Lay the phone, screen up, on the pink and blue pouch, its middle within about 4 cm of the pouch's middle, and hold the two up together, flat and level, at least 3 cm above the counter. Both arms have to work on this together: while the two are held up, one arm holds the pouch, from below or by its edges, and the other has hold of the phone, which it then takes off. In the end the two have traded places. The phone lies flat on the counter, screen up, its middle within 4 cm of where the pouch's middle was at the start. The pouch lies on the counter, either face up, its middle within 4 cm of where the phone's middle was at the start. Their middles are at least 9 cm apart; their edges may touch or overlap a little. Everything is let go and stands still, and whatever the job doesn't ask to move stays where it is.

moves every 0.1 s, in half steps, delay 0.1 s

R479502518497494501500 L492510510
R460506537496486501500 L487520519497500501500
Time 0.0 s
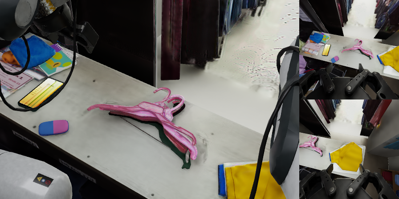C541 R592631382518589541592499461090e518583253 L456627441518587546592502460090e410585297

R437510557495480503500 L480530529
R426510570495476503500 L474536540495502503500
R424508578496476505500 L468538544494502504500
R446502562497482503500 L470530539496502507500
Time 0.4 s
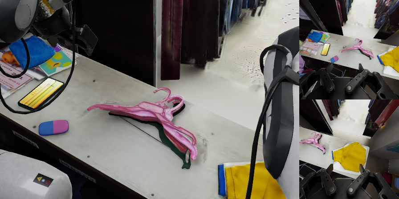C541 R582634389514591539596498471090e522580254 L455631444520587544592499461090e410583299

R446502562497482503500 L470528541496502507500
R443504563499482504500 L467528542497502508500
R431506570499478504500 L464528545497502508500
R445504558499482504500 L468522538497502508500
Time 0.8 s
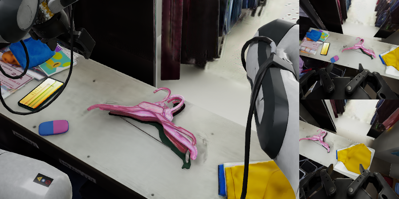C541 R574636396510592538598498480090e527575258 L452636447519589542592499460090e411579303

R443508559499480502500 L468524538497504508500
R439510562499480502500 L465524541497504508500
R429512567499476502500 L462528544495504509500
R444508555499480502500 L466520539496502507500
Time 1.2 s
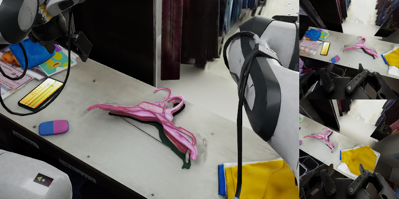C541 R565638403506593537599498489090e531571262 L450641451519590540591499459090e412575307

R441510556499480502500 L467522542495502509500
R436512559499478504500 L467524544497502509500
R426516566499476504500 L465530548497504509500
R442512555501480503500 L470524541497504508500
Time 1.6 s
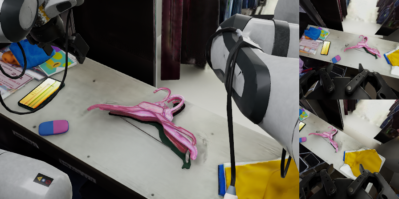C541 R556641410502593536600498499090e535567268 L447645455518591538591499459090e413571313

R439514558501480503500 L468524540496504507500
R436516559501478503500 L467526542496504507500
R425520562501476503500 L467528544495504509500
R441514552501480503500 L473522537496504507500
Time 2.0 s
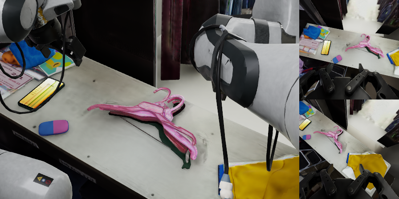C541 R547644416499593536600498509090e538563275 L444649458517592536591499459090e415567319

R438518553501480503500 L474526540496504507500
R435518556501478503500 L475528542496504507500
R423522561501476503500 L474532546496504507500
R439516551501482504500 L479524539496504507500
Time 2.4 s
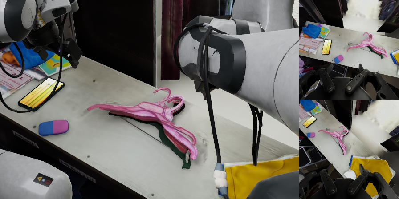C541 R538648422496594535598498519090e540560282 L441654461516593533591499459090e416564325

R436520553501480504500 L479526539496504507500
R433522556501478504500 L478528541496506507500
R424526559503476503500 L477532545496506507500
R437520551501482503500 L481524540496506505500
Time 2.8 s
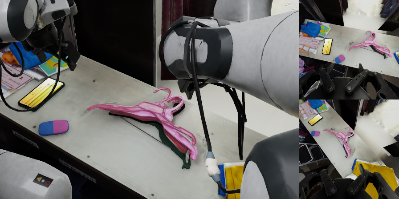C541 R529652428492594534596498528090e541558291 L438658465515594531591499459090e417562331

R435522550501482503500 L480526542496504505500
R430524553503478503500 L480528542496504505500
R422526558503476503500 L479534546494504504500
R436520548503480505500 L483526539494506504500
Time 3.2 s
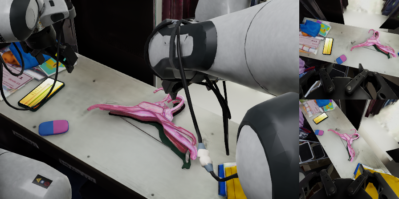C541 R519656434489594533593498537090e541557300 L436662468513595528591500458090e419560338

R435524550503480505500 L482528541494506504500
R432526551503478505500 L484530543495504503500
R423530555505476504500 L481534546495504503500
R436524546503482503500 L485528539497504503500
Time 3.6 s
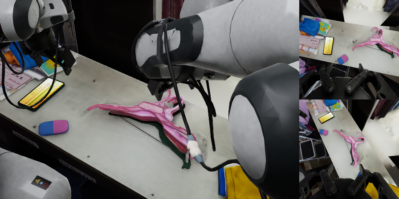C541 R510661439485594532589498547090e541557310 L433667472512596525590500457090e420558346

R432526547503482505500 L482530541497504503500
R429528550504480506500 L484532543495504503500
R421532554504476506500 L481534544495504503500
R436524546505480504500 L482528541495504503500
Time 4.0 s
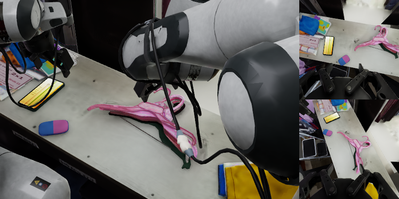C541 R501666444481593531584499555090e539558319 L431672475511597523590500457090e423557353

R432528547504480506500 L482530542494504504500
R429530548504478506500 L481532544494504504500
R420534551506476506500 L478538547494504504500
R435526544504480506500 L481530540496504505500
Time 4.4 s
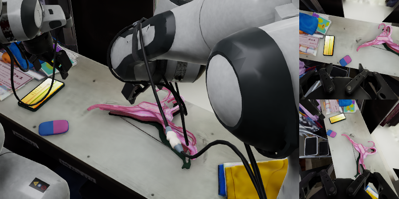C541 R492671449477593530577499563090e538560328 L429676479510598520590499456090e426557361

R432530545504480506500 L480532542496504505500
R430532546504478506500 L479534544496504505500
R420534551506476506500 L476538547494504504500
R433526543506480508500 L479530539496504505500
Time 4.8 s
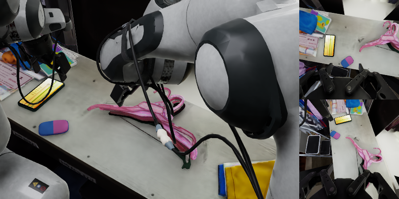C541 R483676453473592528570499571090e536563337 L426681483509598517590500456090e429558369

R431530544506480508500 L477534543496504505500
R428534546506476508500 L479536546494504504500
R421538548508474509500 L475540549494504504500
R434528541506480508500 L478532541494504504500
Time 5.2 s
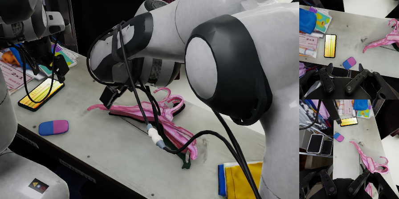C541 R473682458468591526561499579090e534567346 L424686487508599515589500455090e433560377

R433532543505480510500 L476536541494504504500
R429534544505476510500 L474536542492504504500
R421538548507472511500 L469540542492506504500
R436528542507478511500 L472532535492504504500
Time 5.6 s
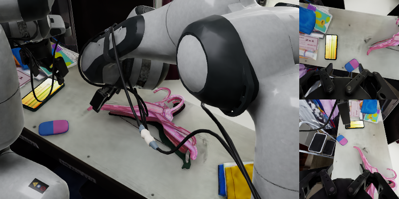C541 R464688461463590523551499586090e532573354 L421691491506599512589500455090e437563385

R435532544506478513500 L472536539492504504500
R433534543506474515500 L474538542491504503500
R426538545506470515500 L474542546491506501500
R419544547505468516500 L470548551491506503500
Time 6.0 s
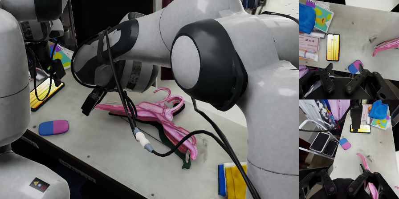C541 R454694465457588520540499592090e531581363 L417696495504600509589501454090e440567393

R415548546504466518500 L467554554491504503500
R424544540503468518500 L471550549491504503500
R426544539502464520500 L472552554491504501500
R426542539501460522500 L470552558491506501500
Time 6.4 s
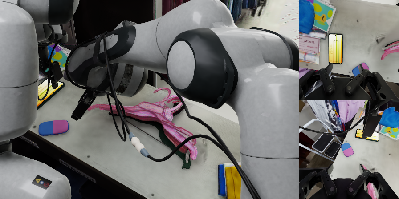C541 R443702469449585513524499597090e530592372 L413703501501600505589501453090e442573402

R441530533503468518500 L475540549492504499500
R445530532502468520500 L474540548494504500500
R451528528503468518500 L476536547494504500500
R455524523501468517500 L479534546494504498500
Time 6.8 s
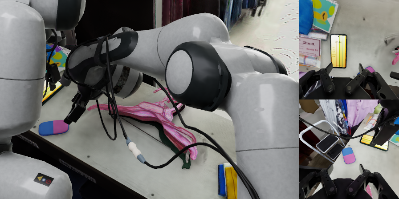C541 R435709472441580504507500600090e530604379 L409710507499600502588502453090e443580410

R461520523501474517500 L482530542496504499500
R468516519501480515500 L482526541
R473512517501484515500 L484522535
R479506512500486513500 L488518530497504495500
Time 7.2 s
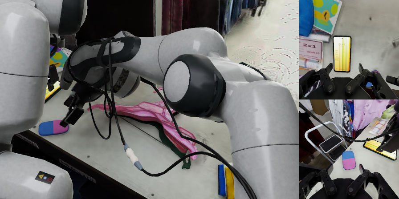C541 R430713473436577497497501600090e529613383 L406714511498600501588502453090e442584415

R486500510501490509500 L492512523497504495500
R489498509501492509500 L493510521499504496500
R490498505501492509500 L493510521
R489500503499492508500 L495512522
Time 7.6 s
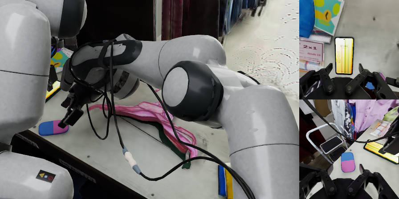C541 R428714474434575496494500600090e529618384 L405715513498600500588502452090e441587417

R489500503499492508500 L492512523
R492498504500494506500 L494510519
R494496504500496506500 L497508516
R497494503501496504500 L500504513
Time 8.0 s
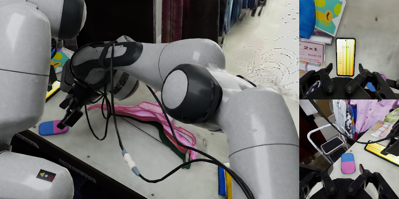C541 R427715474432573494492501600090e529620385 L404717514498600500588502452090e441588418

R497492501501496504500 L501502511
R497492501501496504500 L501500509
R497492501501496504500 L499500508
R499494502 L498502506
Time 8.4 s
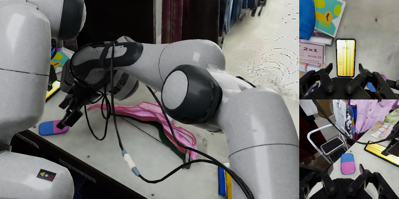C541 R426715474432573494492500600090e529621385 L404716515500600500587501451090e440589419

R501496503
hold
hold
hold
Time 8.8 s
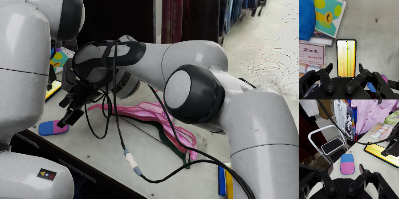C541 R427714475431572493491500600090e530622385 L404717516500600500587500451090e440590420

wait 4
R499514502 L501512504
R498528506 L499526508
R497528508 L499526510
R497530508 L498532512
R497530508 L496532511
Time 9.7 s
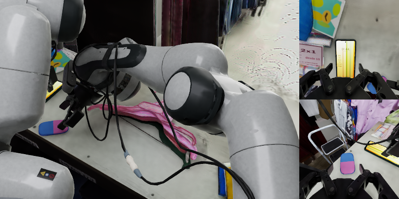C541 R427718475431572493491501600090e530624386 L405720516501600499587499451090e440592421

R496528507 L494532511
R496524507 L494530511
R496518507 L494522511
R496516505 L494518511
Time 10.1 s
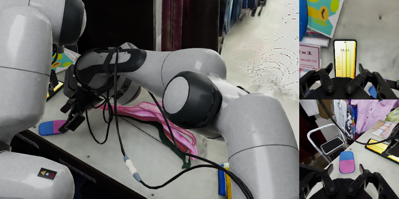C541 R427721475430571493491501600090e529626386 L405724516501600499587499451090e440594422

R497516503 L495518509
R497516503 L496516507
R497516501 L496516507
R497516503 L496514505
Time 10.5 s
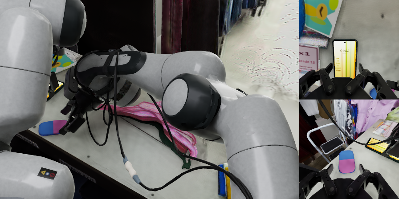C541 R427723475430571492490501600090e529628386 L405726516501600499587499451090e440595423

R499514504 L496514505
R499510504 L496510507
R498508506 L496508507
R498506506 L496506507
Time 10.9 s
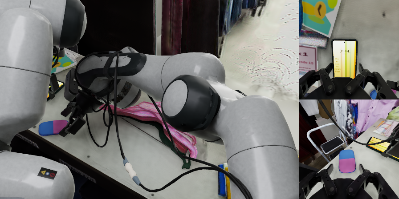C541 R427724474430571492490501600090e529628386 L405727516501600499587499451090e440596424

R498506506 L496504507
R498506506 L496504507
R498506506 L496504505
R499504504 L497504501
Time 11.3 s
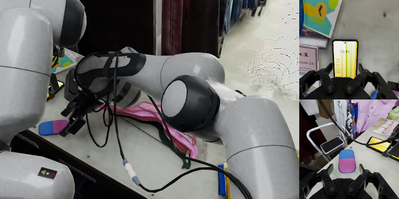C541 R427724475431572492490501599090e528629386 L404727517500600500587500451090e440596424

R499502504
hold
hold
hold
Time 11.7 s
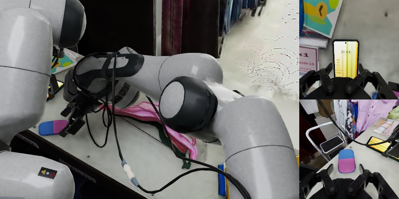C541 R426725475431572493490500600090e528629386 L404728517500600500587500451090e439596424

hold
hold
hold
R499500497500500500460 L501498498500498500460
R499500497500500500460 L501498498500498500460
